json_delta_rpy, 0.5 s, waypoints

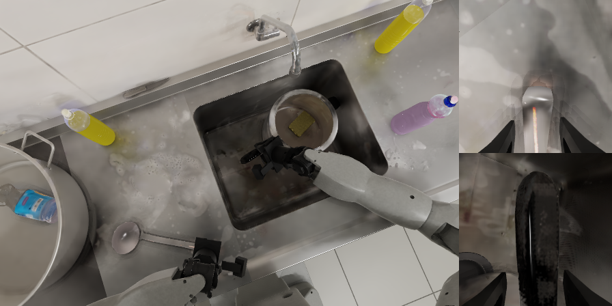R 523 -162 182, 44 41 -80, 82 18 55, 46. L 291 99 322, 9 -6 -99, -86 50 -10, 36. Camera 400 1 1197, 15 -6 -99, -34 -94 0

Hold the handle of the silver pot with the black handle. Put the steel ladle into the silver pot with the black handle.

{"right": {"position": {"x": 1.7, "y": -0.1, "z": 0.5}, "rotation": {"roll": 0.0, "pitch": -0.1, "yaw": 0.2}, "grip": 0.17}, "left": {"position": {"x": 0.2, "y": 0.1, "z": -0.8}, "rotation": {"roll": 0.3, "pitch": 0.0, "yaw": 0.0}, "grip": 0.05}}
